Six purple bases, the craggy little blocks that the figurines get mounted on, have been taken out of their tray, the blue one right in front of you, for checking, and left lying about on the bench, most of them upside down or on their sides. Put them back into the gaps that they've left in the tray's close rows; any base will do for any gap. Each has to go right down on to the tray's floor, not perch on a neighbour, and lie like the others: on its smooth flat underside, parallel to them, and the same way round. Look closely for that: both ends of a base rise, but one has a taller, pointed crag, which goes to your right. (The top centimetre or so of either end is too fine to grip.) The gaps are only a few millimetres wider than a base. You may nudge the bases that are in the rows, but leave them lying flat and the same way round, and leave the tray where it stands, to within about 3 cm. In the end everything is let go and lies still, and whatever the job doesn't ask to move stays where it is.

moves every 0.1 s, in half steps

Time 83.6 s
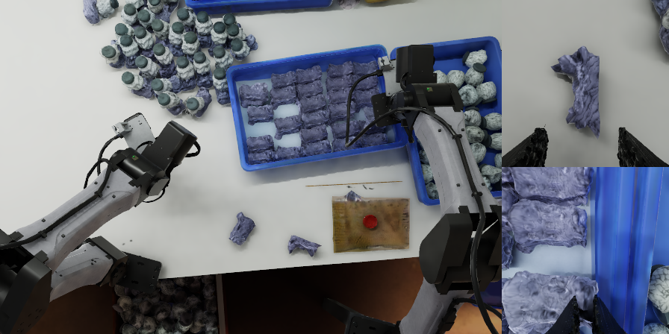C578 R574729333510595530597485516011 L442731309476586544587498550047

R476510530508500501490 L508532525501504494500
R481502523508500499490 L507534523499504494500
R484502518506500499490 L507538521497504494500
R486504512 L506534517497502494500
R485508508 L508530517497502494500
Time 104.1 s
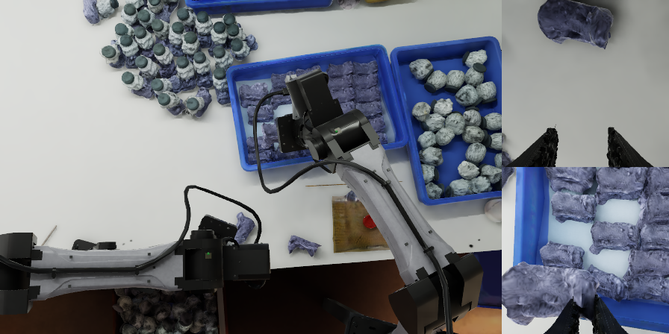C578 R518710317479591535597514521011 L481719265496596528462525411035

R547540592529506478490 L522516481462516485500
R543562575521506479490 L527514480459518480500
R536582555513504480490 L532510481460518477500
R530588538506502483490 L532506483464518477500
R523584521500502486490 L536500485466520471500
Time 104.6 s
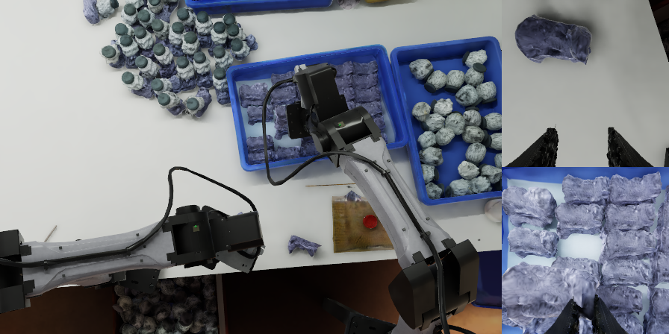C578 R524715327487588545598504519011 L482722264504600507460508409035

R518574512496500488490 L540496484463522465500
R513560508497500490490 L536494487471518470500
R511554508497500490490 L541490490473518465500
R511550507497500492490 L544488494475518463500
R511550507495500493490 L536488499479514467500
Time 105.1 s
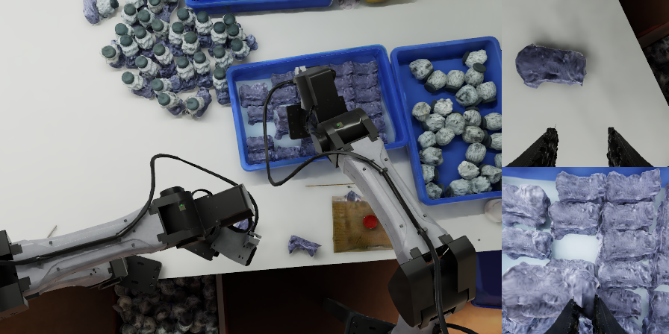C578 R524717327488588546598503518011 L485723264518598491457499410035

R511552507495500491490 L536492497486514470500
R511550507495500491490 L533498493490514473500
R511544505495500493490 L532502497491510477500
R508526501 L526504498494506483500
R504506501 L522504499496506486500
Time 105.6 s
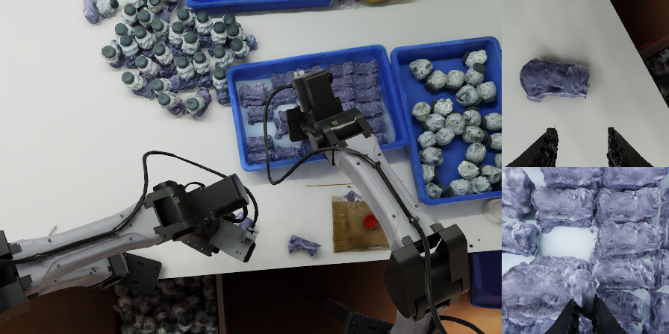C578 R526724327492590543598500518011 L486724264524596486454498411035

R501496504 L520504497496506488500
R498496502 L520500497497506490500
L520496497497504490500
L520496497497504490500
L520496497497504490500
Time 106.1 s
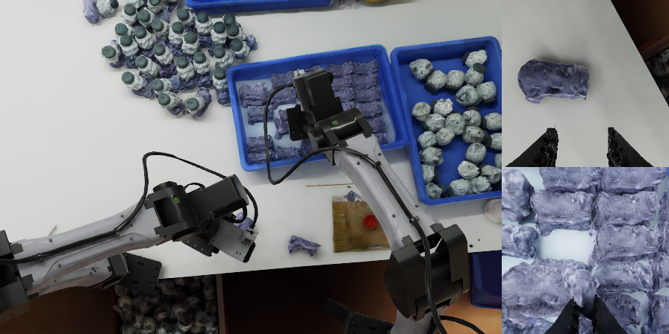C578 R526724328492590544598500518011 L486725264525596486454499411035

L520496497497504490500
L516496498497504492500
L510498499497504494500
L506500499
hold
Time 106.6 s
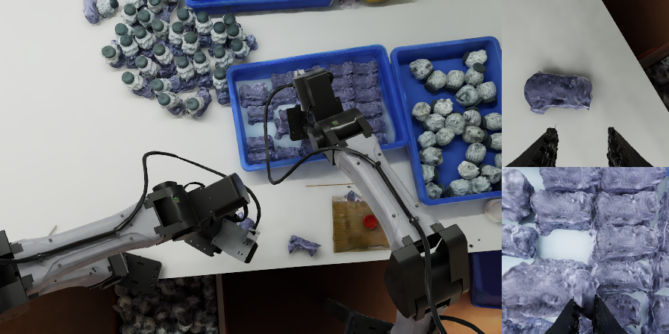C578 R526724328492590544598500518011 L489724264529594484452500412035

hold
hold
hold
hold
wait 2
R497506508 L505508503502498498500
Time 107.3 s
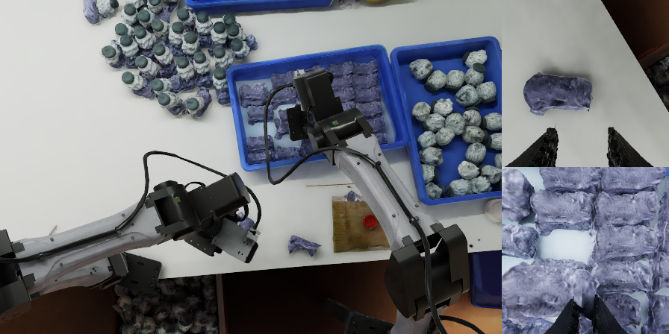C578 R526724328492590544598500518011 L489724264529594483452499412035

R494514517496500501490 L509514507503496495500
R489524536496502501490 L515528506503496495500
R487530548 L516534502
R492528542494504501490 L516530502
R498522529494504501490 L518530499
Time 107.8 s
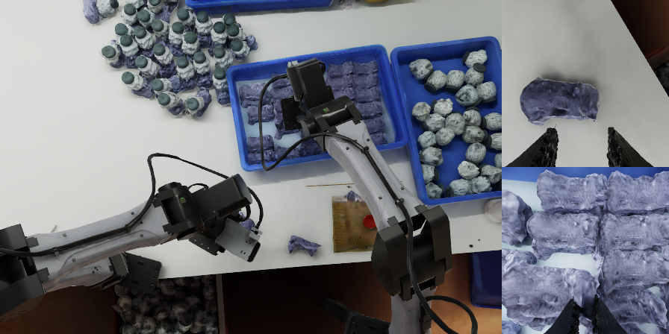C578 R524729335492590543598500518011 L490730265530594484452500412035

R501516518494502501490 L518528497
R500514512 L515530494
R499512506 L511526492
R500510502 L509522495502496502500
R500508502 L507520495
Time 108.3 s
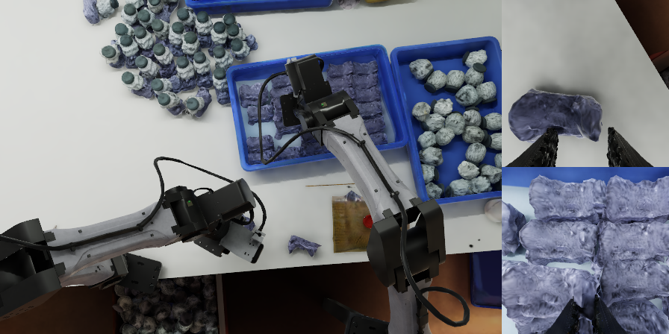C578 R524731337493590542598500517011 L492735264531594483453500412035

R500506502 L505520495
R500506502 L501518494503498504500
R500506502 L497518492
R500506502 L497514494
R500506500 L495510497
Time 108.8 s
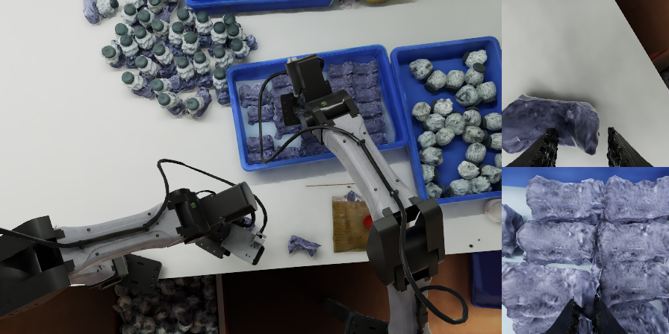C578 R524731337493591542599500517011 L492737263530594483452499412035

L498506498
L498506498
R496498501 L498506498
L498506498503498506500
L498504500
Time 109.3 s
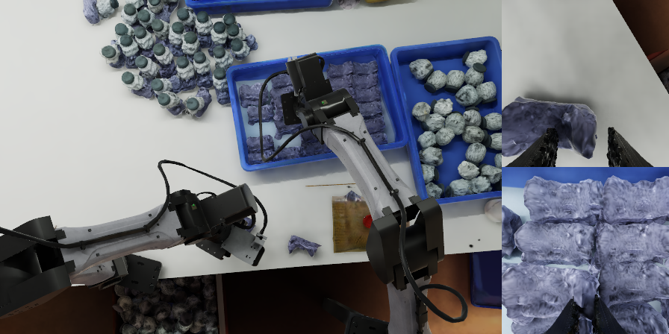C578 R524731337493591542599500517011 L492737262530594483452499412035

L498504502
L499500504
L499500504
L499500504
hold
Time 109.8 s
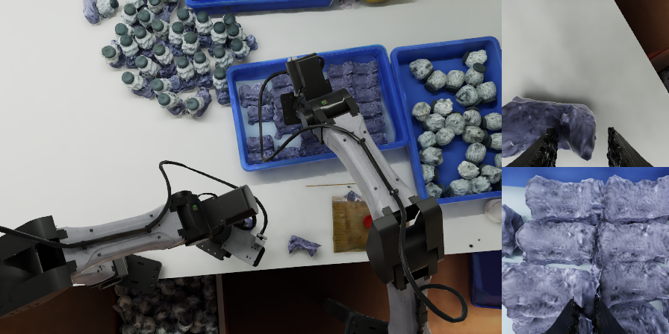C578 R524731337493591541599500517011 L492738262529594483453499412035

R500510498498502498490 L498500502500498500466
R501518496 L500498502500498500466
R501526496495500497490 L498500498498500500487
R501526496495500497490 L498500498498500502491
R501524496 L498500500500500500491
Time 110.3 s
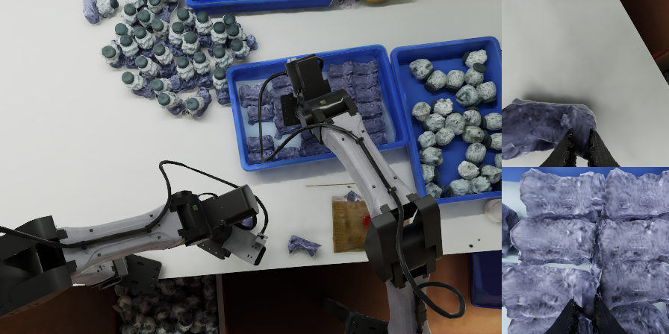C578 R524733337493591540599500517011 L493738263530594485453500411010

R501528494493500497490 L498500500500500500491
R503534493493500497490
R503536492493500495490
R503534490493500497490
R503520492
R501510494
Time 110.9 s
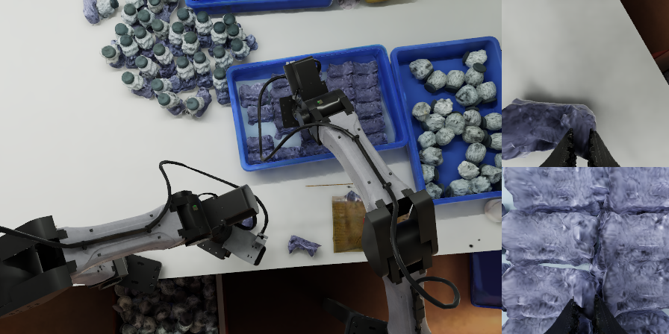C578 R524737337494592538599500517011 L493738263530594485453500411010

R501510494
R501510494
R503510493
R501510494
R501510494
R501508496
R501506496
R501506496498500498514
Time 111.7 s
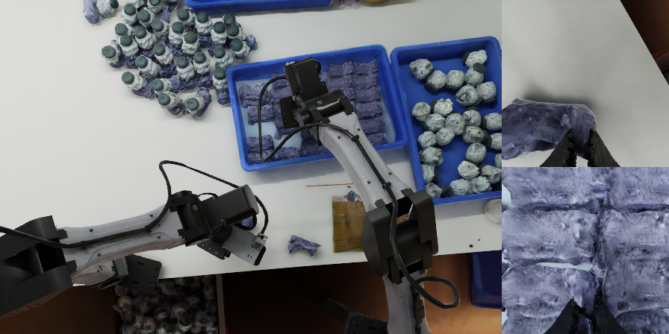C578 R524738336494593537599499517012 L493738263530594485453500411010

R501506496498500498512
R501506496498500498509
R501506496
R501506496
R501506496
R502494498500500500500 L502486500
R500484500502500500500 L504472501500500498491
R499454504508500503500 L507430503504500487491
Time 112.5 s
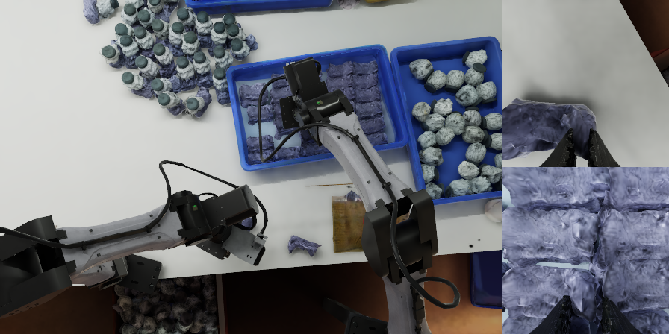C578 R524738336494593537599499517022 L492737262529595484453499411010

R497424507515500506500 L511390505509498479491
R497396508519500507500 L515370508510490472491
R493370511524498511500 L510374511507482479491
R491360495525492509500 L487406508497468494491
R492362471523486507500 L473428506491456507491
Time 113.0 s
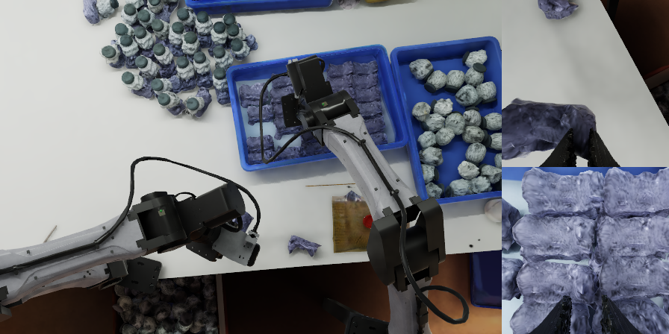C578 R525730335493591541599500517022 L491718263539592491461507408010

R500384443516480502525 L473440508491454509491
R500402431512476500525 L479444511493454507491
R497414426510472499513 L486446512495456505491
R493420422508470499500 L490448512494458503491
R495422420508468499500 L494448513496460503491
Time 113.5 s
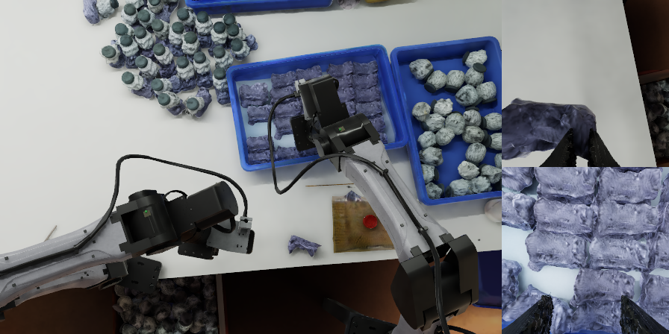C578 R528722320491592539596498527047 L485712265532594495486500401010

R496424416506468499500 L496448515496460501491
R495432436506474501500 L502456512498470498491
R497436434506474501500 L504460514500470498491
R497442426504472499500 L504460516500468498491
R501444409502468498500 L507456519500464498491
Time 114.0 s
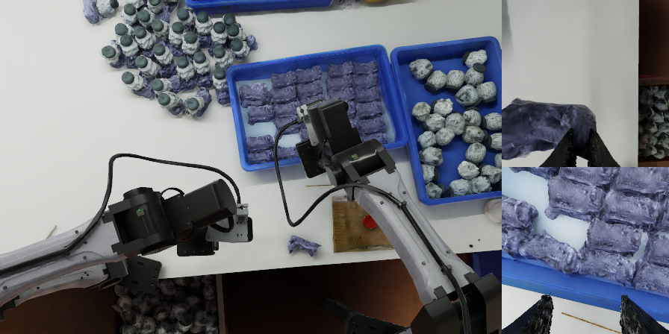C578 R530718306488593535592497539047 L483707267530596499505497400010

R496442430504472499500 L508462515499470496491
R496444430504470501500 L510466517500470498491
R499452423502468500500 L509470521500466500491
R503458405500466498500 L514464524500462500491
R499456425502470500500 L513470522500470498491
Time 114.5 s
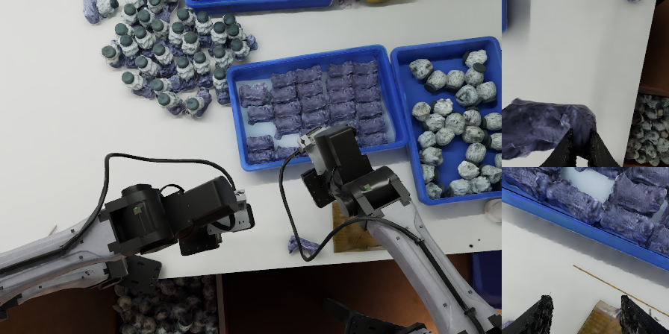C578 R532715293486594531586496551047 L482703268528596502521496402010

R497458426502468502500 L515472522500470498491
R501464421502466502500 L516474524500466500491
R503470405500462500500 L518470528502462500491
R500472399500456500500 L523470533502456498491
R500476399500452500500 L523472537502452498491
